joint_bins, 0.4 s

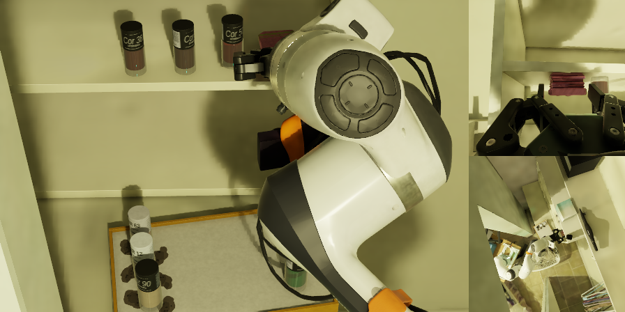R joints 9 66 106 -67 -105 124 32, 708 -506 1025, 74 -52 -43, 58 82 0, 65. Camera 169 65 1504, 57 -52 -63, -68 -74 -1

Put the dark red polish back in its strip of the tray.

100 125 142 91 131 120 141 191
